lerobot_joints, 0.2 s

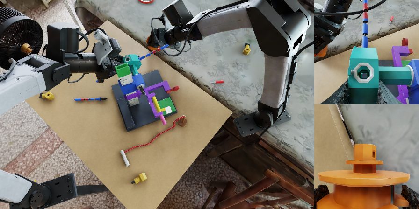R joints 27 116 70 -3 -11 37, 433 -141 43, 48 45 -75, 4 -87 -50, 76. L joints -41 101 71 -11 38 28, 288 15 180, 5 -86 -51, -100 -5 -1, 26. Camera -83 15 709, 36 -10 -93, -32 -95 -2
{"right_j1.pos": 27.2, "right_j2.pos": 115.9, "right_j3.pos": 69.7, "right_j4.pos": -3.4, "right_j5.pos": -11.1, "right_j6.pos": 36.6, "right_grip.pos": 81, "left_j1.pos": -40.6, "left_j2.pos": 100.6, "left_j3.pos": 71.1, "left_j4.pos": -10.7, "left_j5.pos": 37.7, "left_j6.pos": 28.3, "left_grip.pos": 28}

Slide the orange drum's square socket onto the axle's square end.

{"right_j1.pos": 27.1, "right_j2.pos": 113.8, "right_j3.pos": 70.2, "right_j4.pos": -7.3, "right_j5.pos": -11.1, "right_j6.pos": 36.6, "right_grip.pos": 74, "left_j1.pos": -40.3, "left_j2.pos": 100.9, "left_j3.pos": 71.1, "left_j4.pos": -9.8, "left_j5.pos": 36.5, "left_j6.pos": 28.1, "left_grip.pos": 23}
